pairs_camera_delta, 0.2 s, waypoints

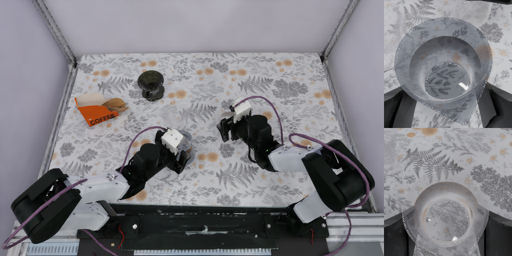R 129 -23 1000, -49 -55 68, 85 -47 24, 69. L -39 73 957, 63 -46 62, 74 59 -32, 73. Camera 953, -2 -49 -87

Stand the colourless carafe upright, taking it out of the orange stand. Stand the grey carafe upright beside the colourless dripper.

R: position x=-1 y=+6 z=+0 rotation rx=-0.9 ry=+0.1 rz=+0.3 grip=-15 | L: position x=-2 y=+16 z=+7 rotation rx=-1.3 ry=+0.3 rz=+1.6 grip=-20
